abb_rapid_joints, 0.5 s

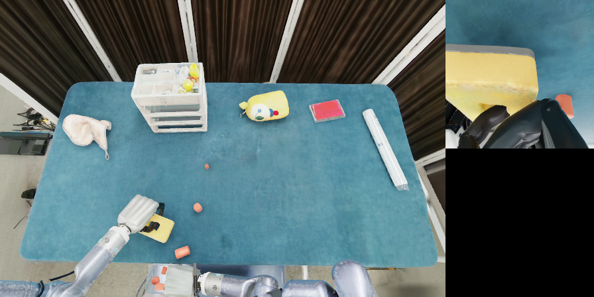R joints 41 -123 12 -78 -117 16 -30, 100 119 -18, -51 10 -85, 2 99 10, 2, tips -19 101 98, -42 111 127, -38 81 81, -50 80 68, -57 81 48. L joints -37 -76 7 -108 59 59 30, 296 195 53, -20 -53 -82, 95 -31 -3, 13, tips 12 95 109, 35 112 138, 32 78 86, 43 79 71, 57 78 60. Camera 240 -15 858, 36 1 -93, 3 -100 0
T_ROB_R: MoveAbsJ [41.1,-122.7,11.6,-78.5,-117.1,16.3,-29.8], vmax, fine, tool0;
T_ROB_R: g_MoveTo 2.2;
T_ROB_R: Set_thumb [-19.1,100.6,98.0];
T_ROB_R: Set_index [-41.9,111.1,127.4];
T_ROB_R: Set_middle [-37.9,80.7,81.0];
T_ROB_R: Set_ring [-49.9,80.4,67.7];
T_ROB_R: Set_little [-57.0,81.2,48.3];
T_ROB_L: MoveAbsJ [-37.5,-75.9,7.3,-108.1,59.1,59.0,30.4], vmax, fine, tool0;
T_ROB_L: g_MoveTo 13.4;
T_ROB_L: Set_thumb [12.2,95.5,108.9];
T_ROB_L: Set_index [34.9,111.9,138.0];
T_ROB_L: Set_middle [31.9,77.5,86.1];
T_ROB_L: Set_ring [43.4,79.5,71.0];
T_ROB_L: Set_little [57.4,77.8,60.0];

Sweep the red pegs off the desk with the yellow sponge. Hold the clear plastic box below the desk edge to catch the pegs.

T_ROB_R: MoveAbsJ [43.0,-114.6,4.4,-81.3,-119.2,24.4,-24.9], vmax, fine, tool0;
T_ROB_R: g_MoveTo 0.0;
T_ROB_R: Set_thumb [-19.3,100.5,98.5];
T_ROB_R: Set_index [-41.9,111.0,127.4];
T_ROB_L: MoveAbsJ [-47.4,-81.3,-1.2,-101.1,37.1,56.7,33.1], vmax, fine, tool0;
T_ROB_L: g_MoveTo 0.0;
T_ROB_L: Set_thumb [12.3,95.4,109.3];
T_ROB_L: Set_index [34.8,111.7,137.9];
